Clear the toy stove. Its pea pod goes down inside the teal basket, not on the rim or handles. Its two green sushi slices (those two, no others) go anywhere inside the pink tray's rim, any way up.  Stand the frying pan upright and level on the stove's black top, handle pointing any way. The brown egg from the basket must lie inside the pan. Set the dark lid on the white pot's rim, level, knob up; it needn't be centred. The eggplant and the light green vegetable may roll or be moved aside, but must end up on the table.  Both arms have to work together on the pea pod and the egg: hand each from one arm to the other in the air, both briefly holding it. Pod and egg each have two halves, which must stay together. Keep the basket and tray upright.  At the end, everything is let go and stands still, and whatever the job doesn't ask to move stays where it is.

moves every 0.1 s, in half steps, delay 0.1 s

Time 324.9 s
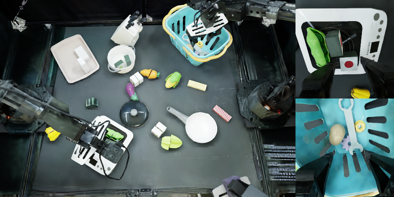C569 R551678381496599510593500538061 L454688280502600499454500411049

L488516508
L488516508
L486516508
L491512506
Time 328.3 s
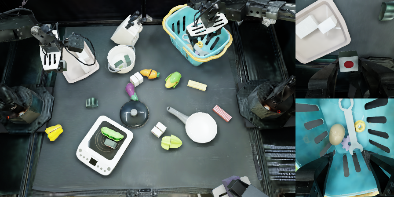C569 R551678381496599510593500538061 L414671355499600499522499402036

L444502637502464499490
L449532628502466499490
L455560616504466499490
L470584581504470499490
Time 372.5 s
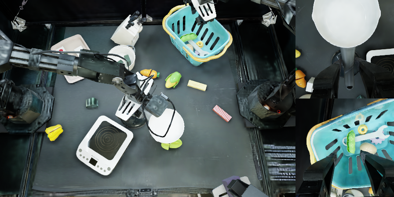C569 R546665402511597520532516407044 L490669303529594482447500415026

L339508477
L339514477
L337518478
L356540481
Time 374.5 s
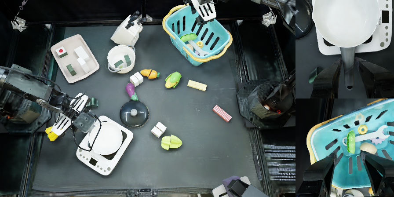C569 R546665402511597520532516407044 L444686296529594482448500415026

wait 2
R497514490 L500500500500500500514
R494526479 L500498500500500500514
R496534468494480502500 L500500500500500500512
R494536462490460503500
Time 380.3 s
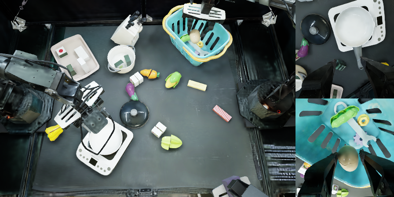C569 R544666385491599493599508488041 L458661299512599495430504428049

R426426402498472499490 L578482529527530524500
R407470378497470497490 L583480531529532523500
R402490373497472497490 L583480531529534523500
R403506377497474497490 L581478530529532523500
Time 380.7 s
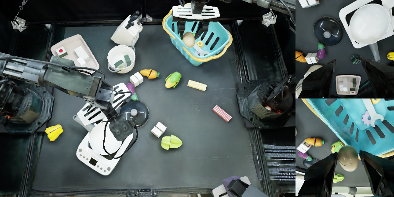C569 R531659366495599489600505504041 L473659304497599510416504445049

R405514377495474497490 L580476528529532523500
R405516377495474495490 L573476524523524517500
R403516377495474495490 L567476519515516510500
R406514380495476495490 L558476515507508504500
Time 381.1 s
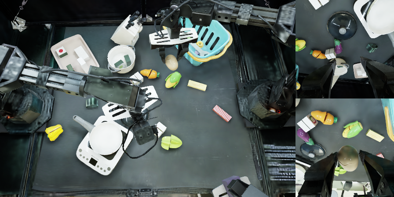C569 R514663345502599485598501520041 L488657308489596525409500460049

R410512383495476497490 L552476517
R423508399496482499490 L545478519
R431504413498490501490 L539478523
R445500436 L530480519
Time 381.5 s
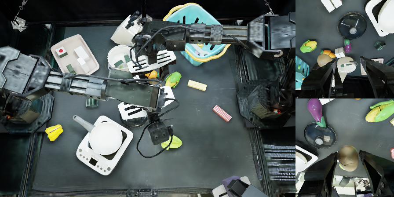C569 R501667326507598483595499531041 L497656309488596527408499462049

R457496449 L524478518
R473490470 L512480513
R484486488 L501480512
R493486496 L496484509
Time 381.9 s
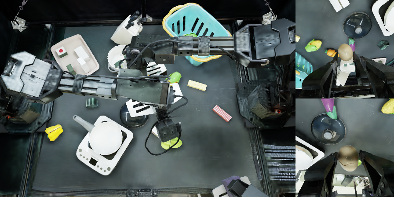C569 R496669320507598483595498532041 L500655310488596527408499461049

R493486498 L496484509
R495486497 L498484509
R495486497 L496484509
R495488497 L497484505
R495490497 L497486503
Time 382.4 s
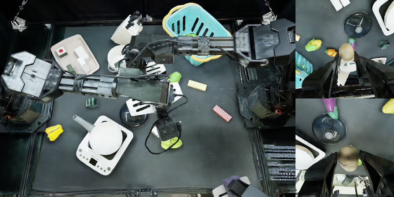C569 R495668320507598483595499532041 L500655311488596527408499461049

R499492498 L499486502
R499494498 L498490501
R500494500 L500492500
R502494499 L500496500
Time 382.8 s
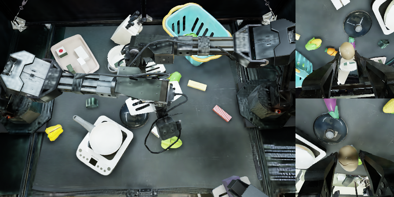C569 R495668320506598483595499532041 L500653311488596527408500461049

R500494500
R500494500
R500496500
hold
hold
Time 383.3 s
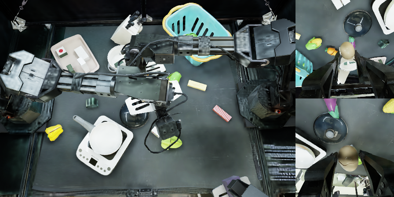C569 R495667320506598483595500532041 L500653311488596527408500461049

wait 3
L499514504
L498526507
L495544512
L493556514
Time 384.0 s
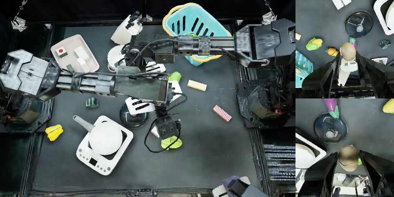C569 R495667320506598483595500532041 L500656313489596527408500462049

L491556513
L491552513
L490542509
L491534506
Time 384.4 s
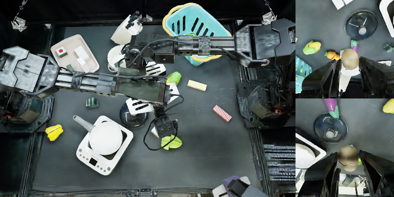C569 R495667320506598483595500532041 L499664315489596527407500462049

L492520502
L494512502
L494506502
L494506502
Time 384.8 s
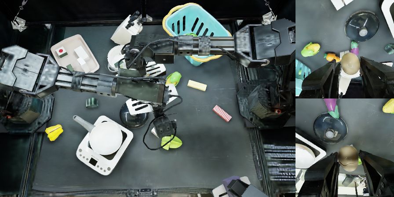C569 R495667320506598483595500532041 L499666315489596527407500462049

L494508502
L496504501
L498504499
hold
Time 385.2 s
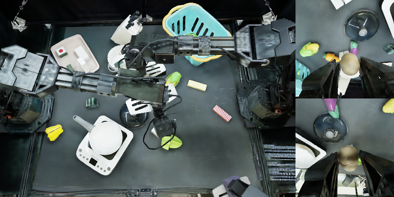C569 R495667320506598483595500532041 L499667316489596527408500461049

hold
L500500500501498502460
L499500498501498502460
L502502501502500499460
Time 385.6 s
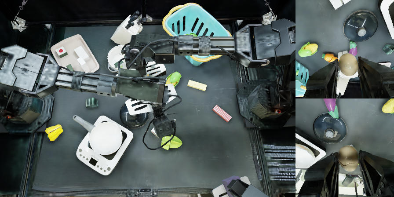C569 R496667320506598484595499532041 L498667315488596527408499461040

L504500501501500498460
L502500501502500499460
hold
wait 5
R500502500500500500514
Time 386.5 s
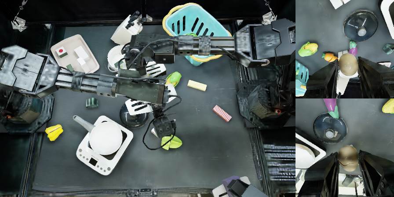C569 R495667320506598484595499532041 L498667315488595527408499461040

R500498500500500500511
R500500500500500500509
L498502499
L498502499
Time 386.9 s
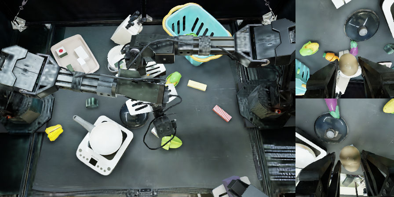C569 R495667319506598483595500532051 L499667316489595528408500461040

hold
R501482504
R500464506 L498502499
R501440520 L499500498
R505426534
R541444559 L484500488
